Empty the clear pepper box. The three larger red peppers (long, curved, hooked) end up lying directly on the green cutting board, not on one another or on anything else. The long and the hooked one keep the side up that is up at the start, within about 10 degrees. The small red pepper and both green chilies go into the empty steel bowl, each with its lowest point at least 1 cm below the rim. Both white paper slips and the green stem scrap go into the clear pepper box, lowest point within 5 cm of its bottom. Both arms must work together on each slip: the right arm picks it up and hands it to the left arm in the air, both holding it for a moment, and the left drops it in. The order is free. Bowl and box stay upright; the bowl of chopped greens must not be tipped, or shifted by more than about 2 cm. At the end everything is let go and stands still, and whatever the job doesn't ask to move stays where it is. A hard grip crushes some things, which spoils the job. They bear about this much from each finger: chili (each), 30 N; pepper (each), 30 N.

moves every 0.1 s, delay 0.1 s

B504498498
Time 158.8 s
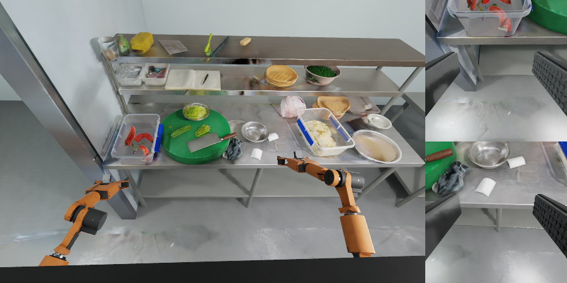C548 R589690398495567574600502506072e601648260 L397703373496566575600502503072e396651234 E500548

R503502498 L498503498 B509495499
R503502498 L498503497 B513493499
R502501499 L499502498 B516491499
R502501499 L499503499 B517491499
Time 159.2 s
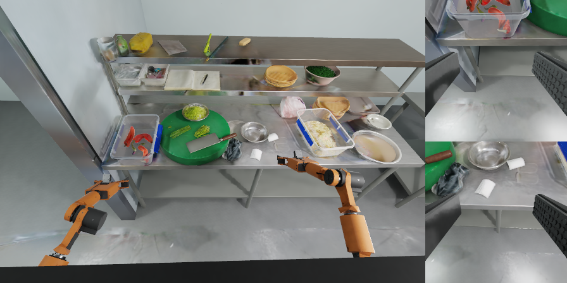C548 R589690398495567574600502506072e602648260 L397702373496566575600502503072e396651234 E500548

R502501499 L499502499 B518491499
B518490499
B518490499
B518490499
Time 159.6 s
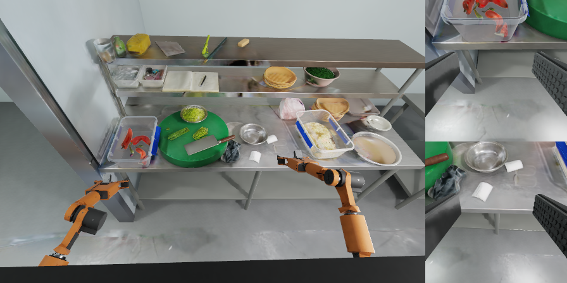C549 R594692397494567574600502506072e606650260 L401705372496566575600502503072e401653233 E500548

B518490499
B518490499
B518490499
B518490499
